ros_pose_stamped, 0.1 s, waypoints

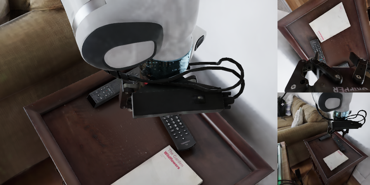R 526 -41 195, 2 5 -100, -90 44 1, 88. Camera 274 -375 784, 33 53 -78, 85 -53 0
pose: {position: {x: 0.5258, y: -0.0409, z: 0.1946}, orientation: {x: -0.527, y: 0.849, z: 0.017, w: 0.022}}
gripper: {position: 0.0882}

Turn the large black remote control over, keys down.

pose: {position: {x: 0.5680, y: -0.0535, z: 0.1436}, orientation: {x: -0.610, y: 0.789, z: 0.047, w: 0.066}}
